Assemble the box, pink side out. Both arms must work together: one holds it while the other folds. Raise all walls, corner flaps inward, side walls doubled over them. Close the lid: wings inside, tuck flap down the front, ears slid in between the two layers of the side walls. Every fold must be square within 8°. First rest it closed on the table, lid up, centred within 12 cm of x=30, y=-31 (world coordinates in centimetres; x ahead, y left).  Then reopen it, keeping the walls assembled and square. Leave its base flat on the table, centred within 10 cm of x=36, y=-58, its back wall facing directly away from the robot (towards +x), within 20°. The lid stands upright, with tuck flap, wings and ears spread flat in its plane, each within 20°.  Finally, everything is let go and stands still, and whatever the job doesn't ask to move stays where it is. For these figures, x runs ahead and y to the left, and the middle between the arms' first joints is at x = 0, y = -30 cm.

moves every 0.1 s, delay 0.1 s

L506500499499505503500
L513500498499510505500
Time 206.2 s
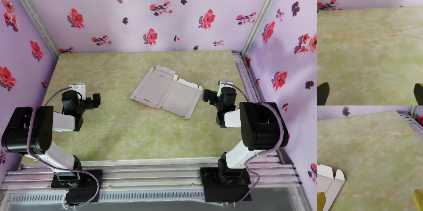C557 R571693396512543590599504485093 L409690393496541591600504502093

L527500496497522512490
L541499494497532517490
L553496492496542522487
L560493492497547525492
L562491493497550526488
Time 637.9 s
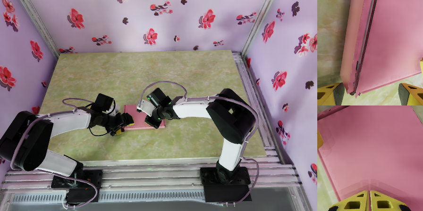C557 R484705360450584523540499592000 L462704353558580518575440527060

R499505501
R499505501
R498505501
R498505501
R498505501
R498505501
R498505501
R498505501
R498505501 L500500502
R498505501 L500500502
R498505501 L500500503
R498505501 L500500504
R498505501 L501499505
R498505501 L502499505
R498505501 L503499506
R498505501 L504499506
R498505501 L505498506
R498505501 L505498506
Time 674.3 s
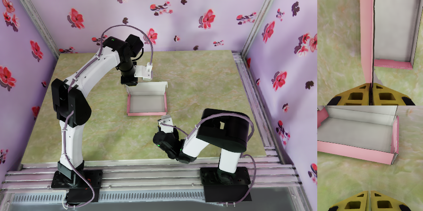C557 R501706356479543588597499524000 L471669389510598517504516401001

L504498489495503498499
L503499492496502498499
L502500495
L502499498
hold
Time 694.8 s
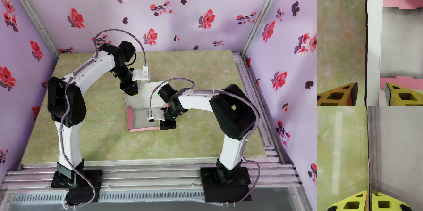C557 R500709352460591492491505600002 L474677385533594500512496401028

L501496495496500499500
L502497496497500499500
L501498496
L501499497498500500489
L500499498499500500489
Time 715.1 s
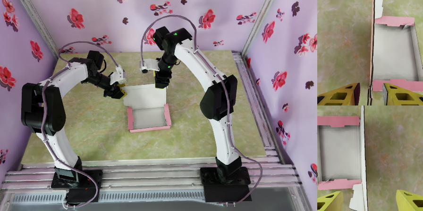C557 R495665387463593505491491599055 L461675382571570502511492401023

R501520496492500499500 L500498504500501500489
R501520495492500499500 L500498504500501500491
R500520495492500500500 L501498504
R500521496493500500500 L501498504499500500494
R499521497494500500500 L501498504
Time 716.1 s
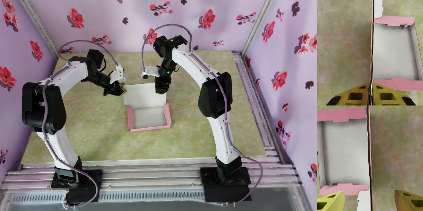C557 R496676387465593495492503600052 L461675383571570502511492401002

R500507497497500500494
R501505496497500500486
R502505496497500500489
R504505495497499500484
R504504495497500500489
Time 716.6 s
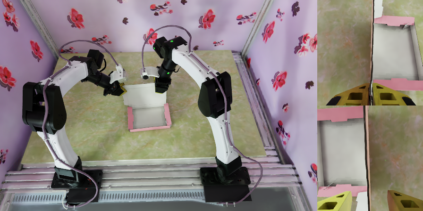C557 R496678387465593494492503600034 L461675383571570502511492401002

R506502495498499500489
R508500496498499500495
R511499496
R513496497
R515496496
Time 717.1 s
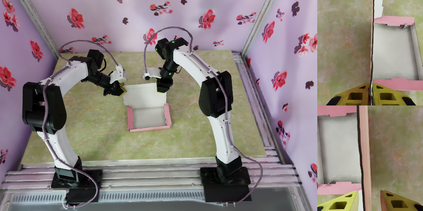C557 R499680387466594492493506600021 L461675383571570502511492401002

R514492496
R514490495501498502500
R514487495502498502500
R514484495503498503500
R513479496504497503500
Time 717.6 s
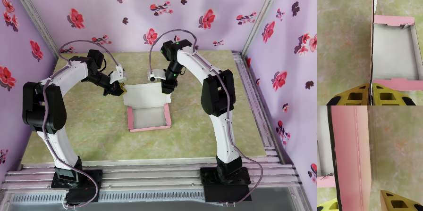C557 R505684388467594490494509599021 L461675383571570502511492401002

R512478496504497503500
R511479495504497503500
R510480493503497503500
R508481493503498502500
R504480493503498503500
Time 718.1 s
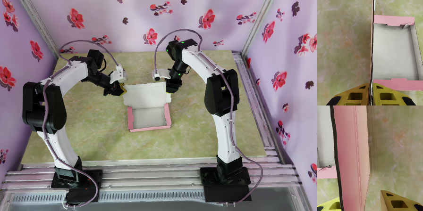C557 R509684389466594491494508600021 L461675383571570502511492401002

R502481493502498502500
R501481493502498502500
R501481493502498502500
R501481493502498502500
R501482493502498502500
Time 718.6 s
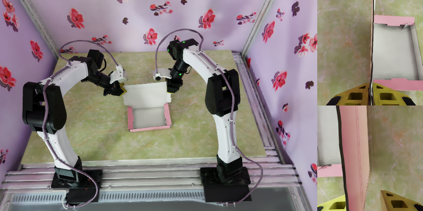C557 R509682389465593492493506600021 L461675383571570502511492401002

R501486493
R502494494
R502501496
R501504498
R501503499
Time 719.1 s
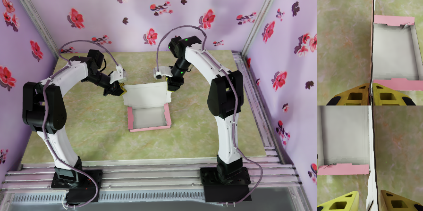C557 R509678387464593493491504600021 L461675383571570502511492401002

R500503500
R500503501
R500503501
R500503501
R500503501
R500503501
R500503501
R500503501
R500503501
R500503502
R500503502
R499502502500500500492
R499502503500500500492
R498502504500500500491
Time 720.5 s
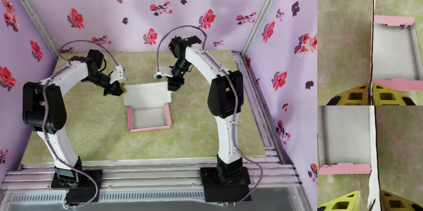C557 R510678387464593492491505600014 L461675383571570502511492401002

R498502504500500500495
R498503505
R498503504
R498503503499500500493
R499503502499500500493
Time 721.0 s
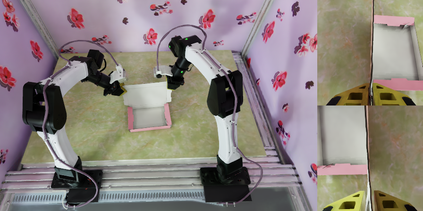C557 R509678388464593493492504600005 L461675383571570502511491401002

R499503501
R499503501
R499503501
R499503501
R499503500
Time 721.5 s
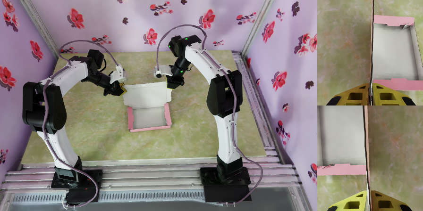C557 R509678389464593493492504600001 L461675383571570502511491401002

R499503500
R500502500
R500502500
R500502500
R500502500
R500502500500500499514
R500502500500500499507
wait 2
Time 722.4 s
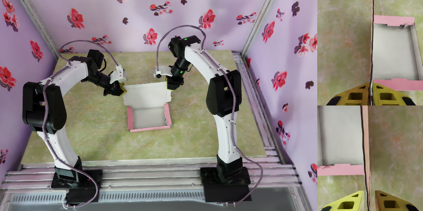C557 R509679389464593492492506599008 L461675383571570502511491401002

R500497500
R500497500
R501497500
R501497501
R501497501
R501497501
R501497501
R501497501
R501497501501500500512
R501497501501500500512
R500497500501500500507
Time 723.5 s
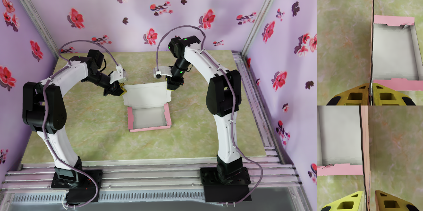C557 R509679389464593492492506599013 L461675383571570502511491401002

R500497500
R500497500
R500497500
R500497500501500500517
R500497500501500500517
R500497500500500500508
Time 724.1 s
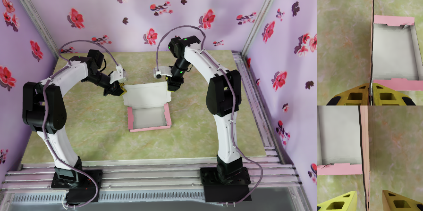C557 R509679389464593492492506599029 L461675383571570502511491401002

R500497500
R500498500
R501501498
R501501497499500500515
R501501497499500500515
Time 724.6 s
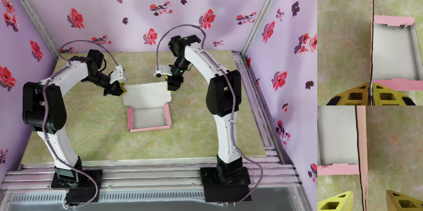C557 R509678389464593493492504600037 L461675383571570502511491401002

R500502498499500500508
R500502497
R500501498
R501501498
R501502498499500500507
R500501498499500500507
R500501498
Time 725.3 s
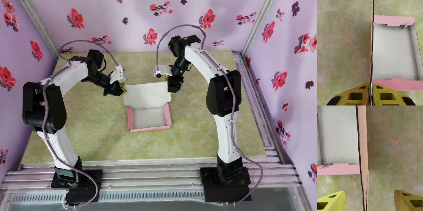C557 R509679389464593493492505600054 L461675383571570502511491401002

hold
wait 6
R502498500
R505497500
R511494500
R518491500
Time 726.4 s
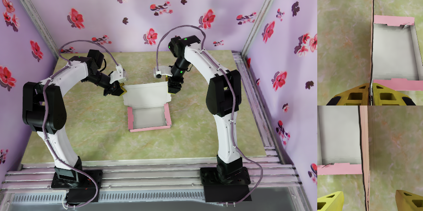C557 R510679389465593492492505600054 L461675383571570502511491401002

R524488501
R526487501
R525487500
R524487500500497501500
R521487496501499500505
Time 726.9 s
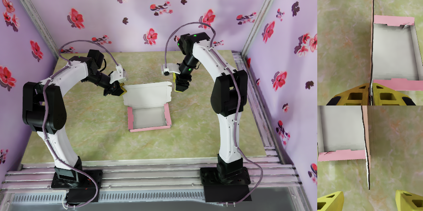C557 R519676389465593492494506600054 L461675383571570502511491401002

R519486493502502500505
R514489484503508499500
R512494476503514497500
R510499476505520495500
R508501482508524493500
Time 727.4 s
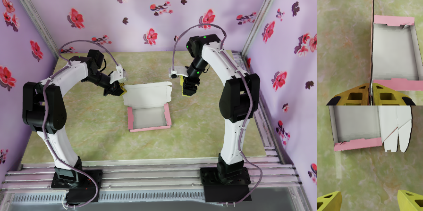C557 R527673378467594492504510599058 L461675383571570502511491401002

R505503487509526492500
R503504489509527492500
R500506492509532491500
R498507495509536490500
R493507499510540489500
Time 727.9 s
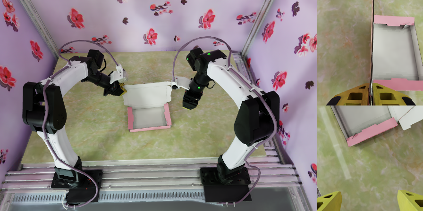C557 R529674364476597502531505595058 L461675383571570502511491401002

R491507502511544488500
R491508503511547488500
R492508502512549488500
R493507502512551488500
R493506501513551487500
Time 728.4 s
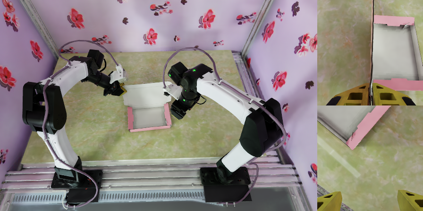C557 R523677355497599513569493572058 L461675383571570502511491401002

R493509502512549487500
R493513502510547486500
R493514507509542487500
R492513510509538488500
R491513512509534489500
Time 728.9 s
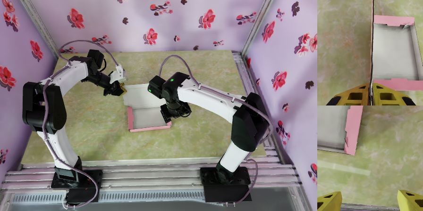C557 R517681351518597516593478529058 L461675383571570502511491401002

R490515512508531488500
R492516512507526489500
R494517511506522489500
R498516512506515490500
R499516513505510491500
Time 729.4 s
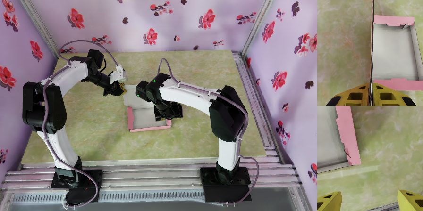C557 R511687352530595511595470495058 L461675383571570502511491401002

R501517514505505492500
R500518516505503493500
R500519518505501494500
R499522520505501495500
R498523520505500495500
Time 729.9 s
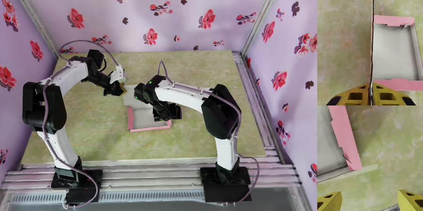C557 R511690353533594510594468491058 L461675383571570502511491401002

R499523519504500495500
R501520517504500494500
R503517516504500494500
R503515514504499494500
R504514513504499494500
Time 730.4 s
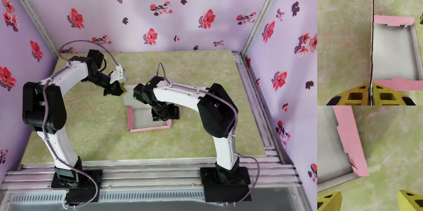C557 R509693355532594511594469490058 L461675383571570502511491401002

R504514513503499494500
R505514513503499494500
R504511511503500494500
R503506508503499496500
R501501504
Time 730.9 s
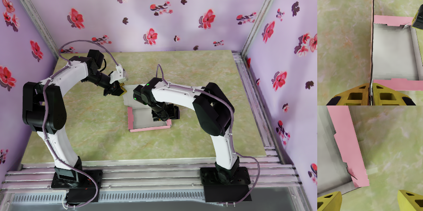C557 R510696357537592512593465490058 L461675383571570502511491401002

R500499502
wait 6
R499501499
R499502499
R498505498
R497507498
R497510498
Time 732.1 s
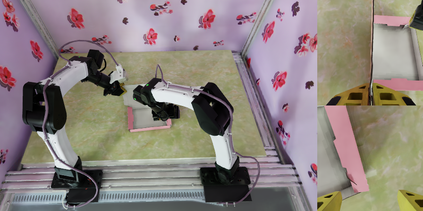C557 R511697359538592515593464489058 L461675383571570502511491401002

R497513499
R497515498
R497516498
R497515498
R497515499
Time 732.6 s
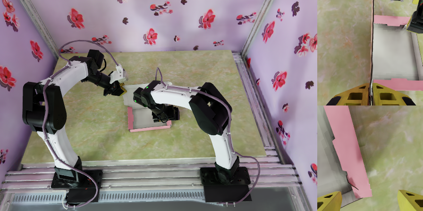C557 R511701358538591514592463489058 L461675383571570502511491401002

R497515499
R497516499
R497514499
R497512499
R499509500
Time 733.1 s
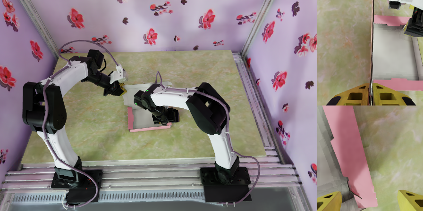C557 R511705358538591514592463489058 L461675383571570502511491401002

R501507500
R504505500
R506504500
R506502500
R506500501
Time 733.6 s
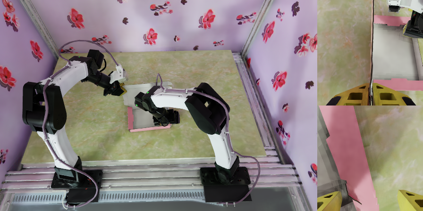C557 R512708358538591514592463490058 L461675383571570502511491401002

R505497503
R504495504
R503494504
R502493503502501503500
R502493503502501503500
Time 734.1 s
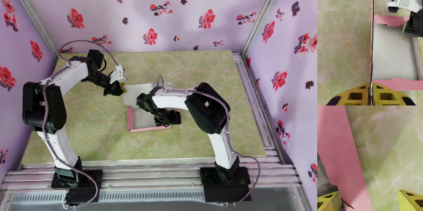C557 R514709357539591513592462491058 L461675383571570502511491401002

R503493503502501502500
R502493503
R502493503
R502493503
R502493503
R500493502
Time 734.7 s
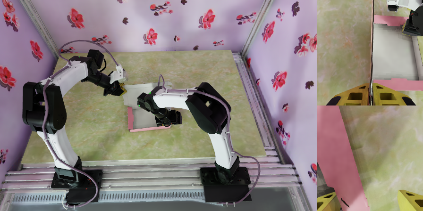C557 R515709358539591513592462490058 L461675383571570502511491401002

R498494502
R498496501
R498498500
hold
hold
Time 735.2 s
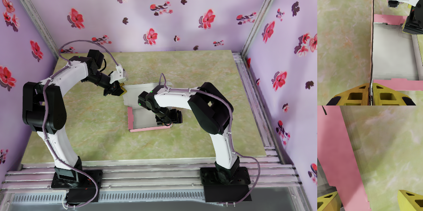C557 R515707358538592514592463489058 L461675383571570502511491401002

R500499500
hold
R502498501
R503498501
R505498501
R507498501
R508499501
R508500502
R507500502
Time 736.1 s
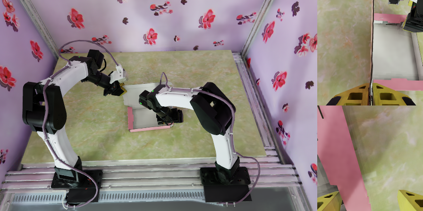C557 R516706358537592514593464490058 L461675383571570502511491401002

R506500501
R504501501
R503501501
R503501501
R503502501
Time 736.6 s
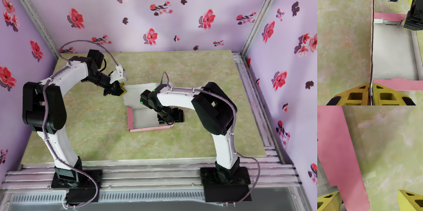C557 R517706359538592514593464490058 L461675383571570502511491401002

R501501501
R498500500
R493499501
R489499501
R486498502
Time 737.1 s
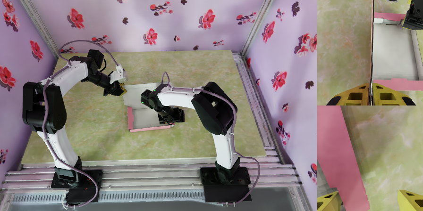C557 R517706359537592514593464489058 L461675383571570502511491401002

R484499502500500501500
R487502499500499501500
R490505496501497502500
R493507498503496504500
R494507499505494507500
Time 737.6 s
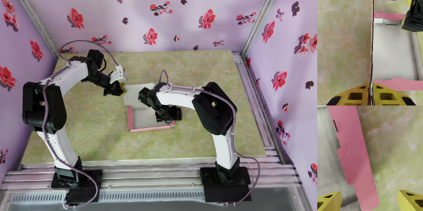C557 R514705360534592518594467490058 L461675383571570502511491401002

R493503502508493510500
R490499506510491512500
R488499508511491513500
R488500510511491513500
R487501510510491513500
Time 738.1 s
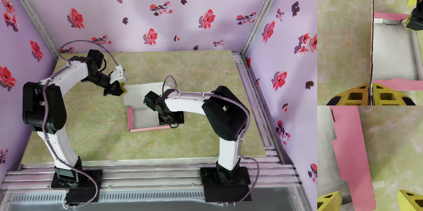C557 R515706359523593527597477495058 L461675383571570502511491401002

R486500511511491513500
R486500511511491514500
R486499512511491514500
R485498512510492514500
R483498511509492513500
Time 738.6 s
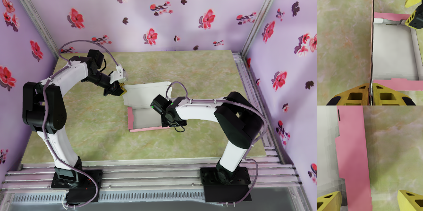C557 R516707360510592538599487503058 L461675383571570502511491401002

R482498509506494511500
R483498508504495510500
R483498507502496508500
R486498504501497507500
R486498502500497507500
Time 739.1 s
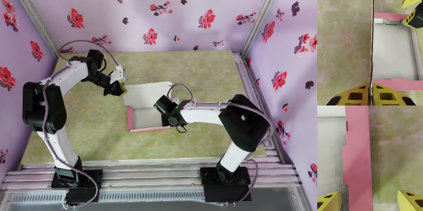C557 R515707362504589545599492508058 L461675383571570502511491401002

R487499502500498507500
R489499501500498506500
R493500501500499504500
R496500500
hold
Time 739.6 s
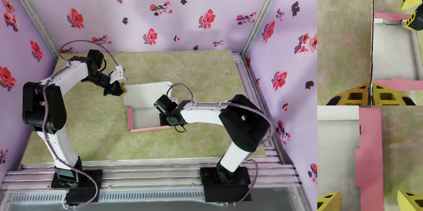C557 R512707362498589545600498509058 L461675383571570502511491401002

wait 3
L500500499
L500500499501500500499
L500500497502500500499
L500500495503500500499
L500500494504500500499
L500499493505500501499
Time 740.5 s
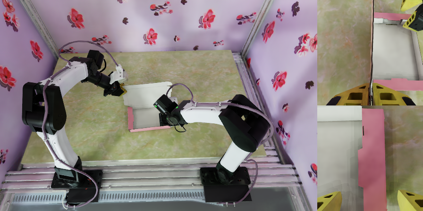C557 R512707362497589545600499510058 L461675382571570503511493401002

L500499494506500501499
L500499494506500501499
L500499495507500502499
L500499495507500502499
L500500496506499502499
